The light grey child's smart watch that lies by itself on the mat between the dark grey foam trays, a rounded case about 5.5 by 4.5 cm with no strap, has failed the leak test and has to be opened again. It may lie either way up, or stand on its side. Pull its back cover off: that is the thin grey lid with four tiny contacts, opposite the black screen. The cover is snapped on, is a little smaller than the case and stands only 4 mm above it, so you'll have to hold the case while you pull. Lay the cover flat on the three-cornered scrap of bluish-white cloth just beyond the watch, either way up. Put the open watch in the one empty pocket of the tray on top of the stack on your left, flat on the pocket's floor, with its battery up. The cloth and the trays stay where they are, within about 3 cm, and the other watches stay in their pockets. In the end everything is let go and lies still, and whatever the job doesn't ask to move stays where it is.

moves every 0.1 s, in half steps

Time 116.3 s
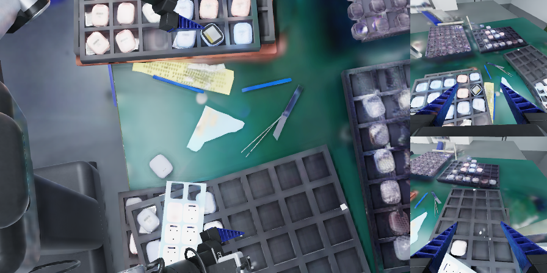C578 R524765246577557529535500406104e424763214 L501739373580559491490499400104e400740384

L490512474507504508462
L482522447513508517462
L481522437513512517476
L482522439513512517494e514458527
L481526437514512519500e520446534
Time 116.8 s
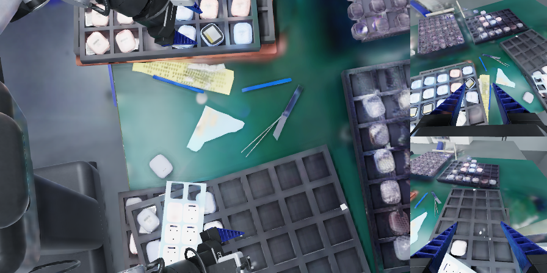C578 R524765246577557529535500406104e424763214 L496745361570571493484506402067e405734387

L478528434516516518500
L477526432514516519500
L478524434514514519500e552448514
L478524434514514519500e556442512
L477528436513516521500
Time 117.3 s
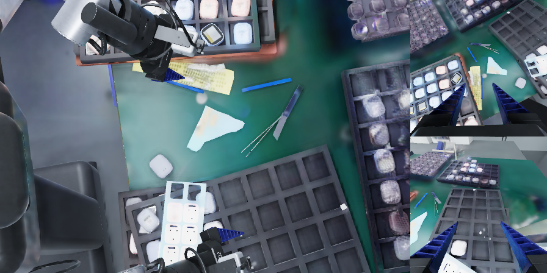C578 R524765246577557529535500406104e424763214 L490752344556583494470514406067e417722390

L478526434513518521500
L480526435510516520500e571470479
L480526433510516518500e566464476
L480526439510514520500
L477526436510516520500
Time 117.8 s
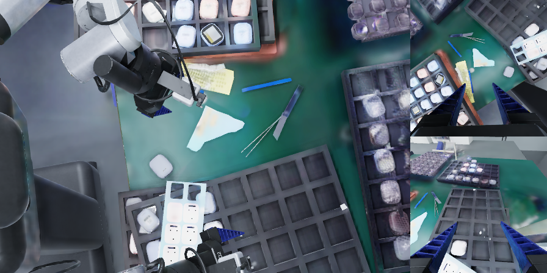C578 R524765246577557529535500406104e424763214 L485759327539592496454515412067e434718382

L479526437508516520500e562480456
L479526435508516520500e558472457
L482526439508516520500
L479528437508516520500
L480530439506516521500e545484447
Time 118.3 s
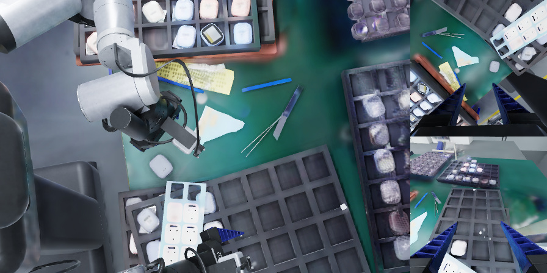C578 R524765246577557529535500406104e424763214 L479766311520598497439510421067e448716369

L482526447505514517500e537474457
L487534456505514517500
L484548455506516519500
L488536472504508513500
L492538481502508512500e514480483
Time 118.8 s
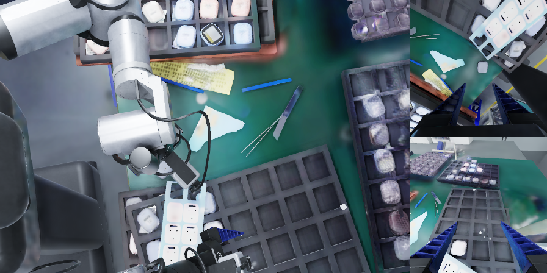C578 R524765246577557529535500406104e424763214 L475775300505600499429503430067e455715359

L495550483503512516500e514478483
L498554494505506509500
L499552496
L498532499
L496528501e504486501
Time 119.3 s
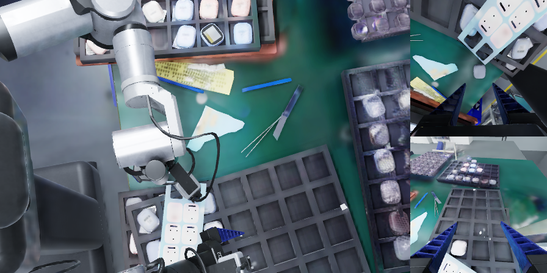C578 R524765246577557529535500406104e424763214 L474786298500600500426500432067e456715356

L500532500e504484501
L502524506
L501520502
L499520498
L498520501
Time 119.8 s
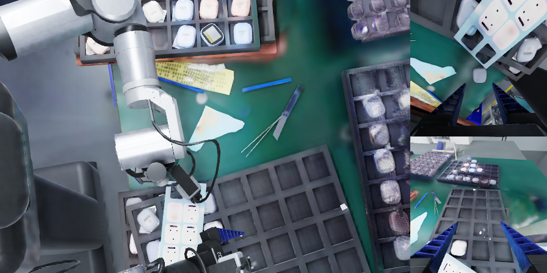C578 R524765246577557529535500406104e424763214 L474792298500600500426500432067e456714356

L498514501
L498512501
L499512498e502494499
L500514500e502494499
L501512502
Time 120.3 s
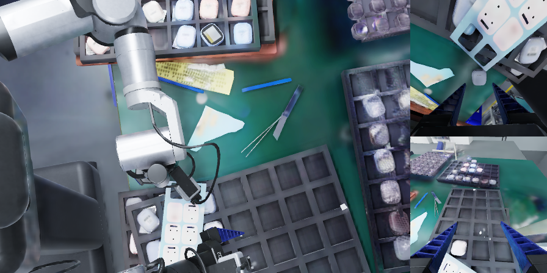C578 R524765246577557529535500406104e424763214 L474795298500600500426500433067e456714356

L501512502
L498508501
hold
hold
hold
L500514500
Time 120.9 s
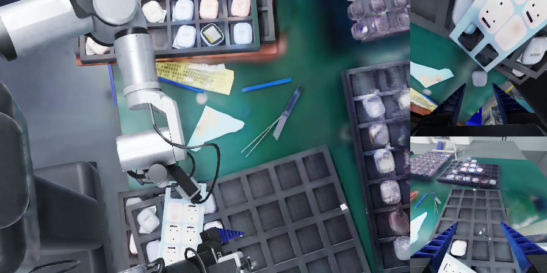C578 R524765246577557529535500406104e424763214 L474796298500600500426500432067e456715356

L499526498
L498522501
L498516501
L498516501
L498518501501502502500
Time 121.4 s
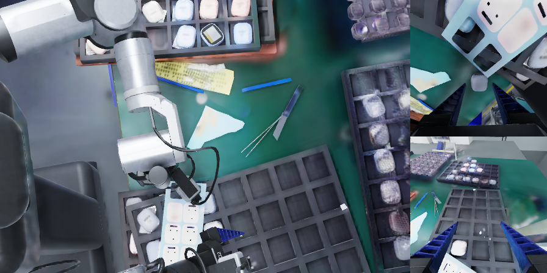C578 R524765246577557529535500406104e424763214 L474801298500600500426500433067e455718355

L498512501
L500510500
L500510500
L500512500
L500512500
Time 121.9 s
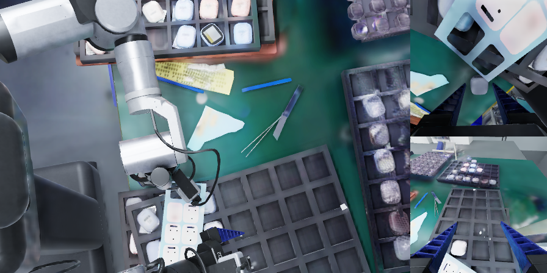C578 R524765246577557529535500406104e424763214 L474804298500600500426500433067e455719355

L498508501
hold
hold
hold
hold
R500500500500500500460 L500500500500500500460
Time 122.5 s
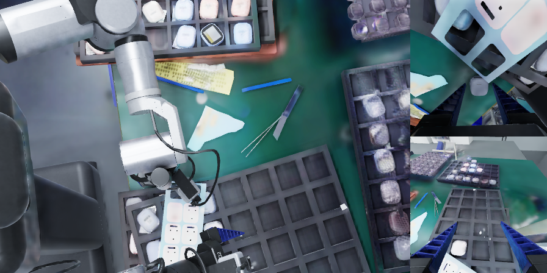C578 R524765246577557529535500406097e424763214 L474804298500600500426500433060e455719355

R500500500500500500460 L500500500500500500460
R500500500500500500464 L500500500500500500460
R500500500500500500484 L500500500500500500460
R500500500500500500494 L500500500500500500460
L500500500500500500460
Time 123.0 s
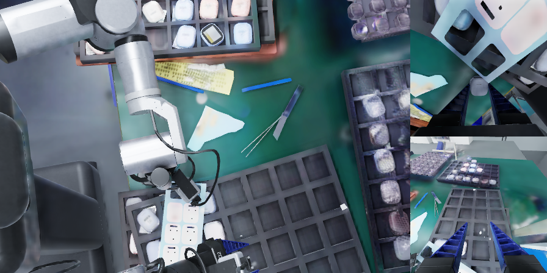C578 R524765246577557529535500406054e424763214 L474805298500600500426500433045e455719355

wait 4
L500478500
L500456500
Re507494460 L518452503494484493490
Re509490447 L531462507489470491490
L537466512489464491490
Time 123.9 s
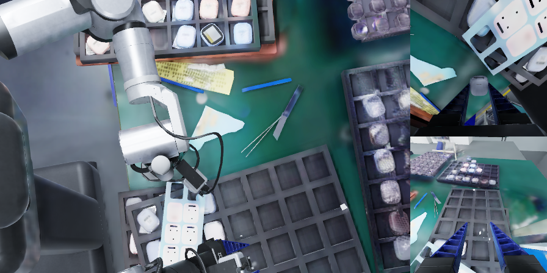C578 R524765246577556529535499406054e425762208 L478796299504600496437499423045e454715359

L536464510487464491490
Re509488453 L536462510485466492490
Re511484445 L536462510485464492490
L536462510485464492490
L537462512486466494490e481502527
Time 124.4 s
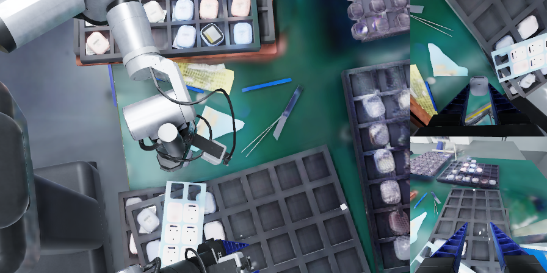C578 R524765245577557529535499406054e426761204 L487787302514598487465492407045e450712368

L536462510484466494490e480504525
Re508488464 L536462510482464495490
R490484522496492495500e512488469 L532464509484470496490
R478468546490484488500 L527468507487474498490
R477458555492484488500 L525474505487476498490
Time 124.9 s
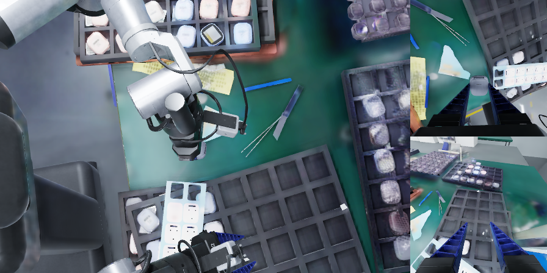C578 R522763250578555531540495408054e427760201 L495779304521595479490481402045e447712373

R477456555492484488500 L525476507487478500490
R477456555492484488500 L523476506487480500490
R476456559492484488500 L525474505489478497490
R484466543495488491500 L516482506491484498490
R482466543495488491500e531488493 L518478503489484499490
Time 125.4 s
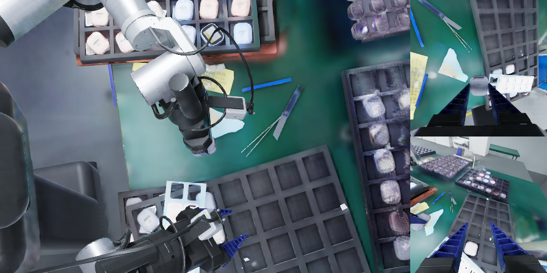C578 R516752264578550538551484416054e433759204 L501773306527593473509470405045e444711376

R482462551493484490500e548484498 L522472504487478500490
R491472538495488491500 L518480503492486500490
R497490511 L506494500
hold
hold
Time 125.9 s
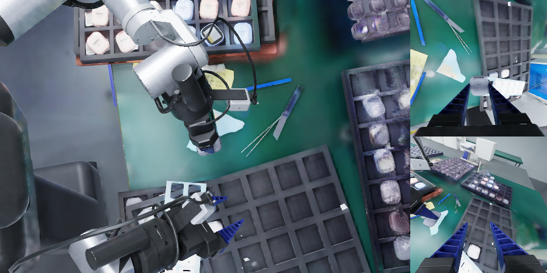C578 R514749269577548541556480419054e438758205 L503770306529591471517466408045e444711376

hold
hold
hold
hold
hold
R500494527494490493500 L511484501490490501490
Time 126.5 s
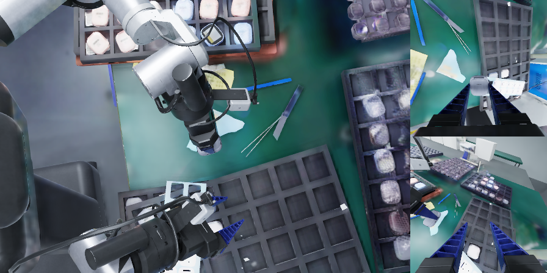C578 R514748270578547542556479420054e439757204 L504769306529591470518464408045e444711376

R500488556490482486500 L523470501482478503490
R500488563489478484500 L531466507480470504490
R499490559487476485500 L531464505478470504490
R500492550487478483500 L531464505478472502490
R500494548487478485500 L533462505478472502490
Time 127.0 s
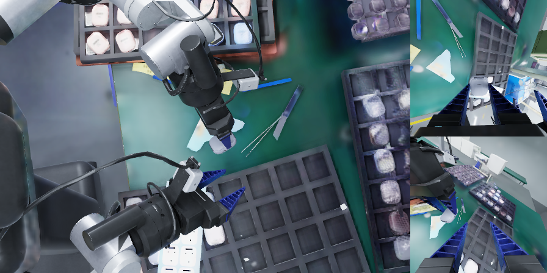C578 R514744285575541553566462435054e444755205 L511760306535585461540449424045e442711379

R500496542487478485500 L531464505478472504490
R499494540489478483500 L531462507478472504490
R500498534487478485500 L529466506478472504490
R500498529488480487500 L525472505480476504490
R503498518493488492500 L516484504489484503490
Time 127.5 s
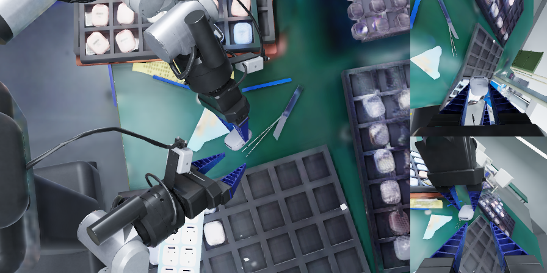C578 R514742294569536562570447453054e449752202 L518751307541579454557438446045e441711380

R501500516493488492500 L512486505489484503490
R500500515491488490500 L513484502488484502490
R500502513493488492500 L511488501490486501490
R499502511494490495500 L506492500492490500490e496514499
R502502508494494495500 L504492501492490500490e494514502
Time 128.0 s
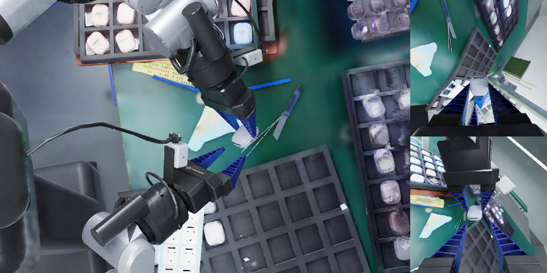C578 R514741297565535567570439463054e451749200 L521748307546575452564435460045e439712380

R500500508494492493500 L504494499490488503490
R500502508494490493500 L504492501492490502490
R502502508494490493500 L505492503492490500490
R502502508496492495500 L504492501492490500490
R501502504 L500498500496494501490
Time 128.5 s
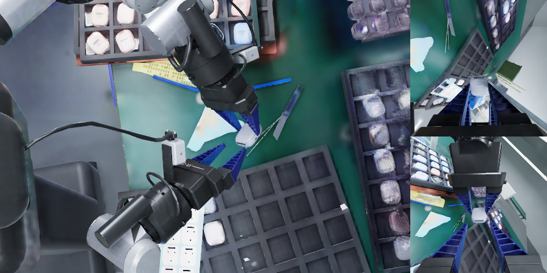C578 R514741299562533571569434470054e453747198 L522746307549572451568433471045e438713381

R500504500
R500504500
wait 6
R510502512
R516504520
R513500517
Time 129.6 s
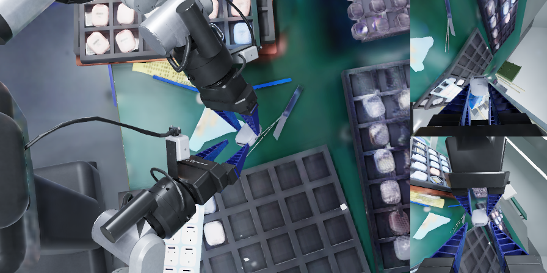C578 R516742302562534571570434471054e454747200 L522746307550572451569433471045e438713381

R512502513
R513502515
R512502513
R509502508
R508502506
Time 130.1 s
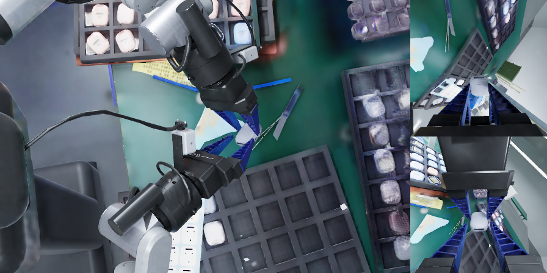C578 R518743305562534571570434471054e455747202 L522746307550572451569433471045e438713381

R507502508
R509500510
R509502510
R506500507
hold
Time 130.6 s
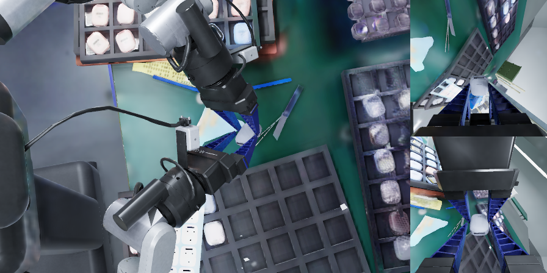C578 R520744306562534571570434471054e456747204 L522746307550572451569433471045e438713381

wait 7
R502502499
hold
hold
hold
hold
R500500500498500501483
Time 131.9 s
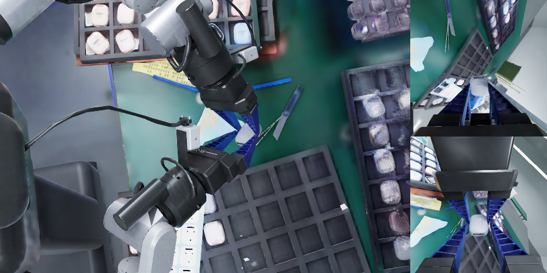C578 R520744306562534571569434471050e456747204 L522746307550572451569433471045e438713381

R499500498498500501483
R498500501500500500490
R500498500500500500495
R500498500500500500495
R500498500500500500495
R500498500500500500505
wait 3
R500500500500500500514
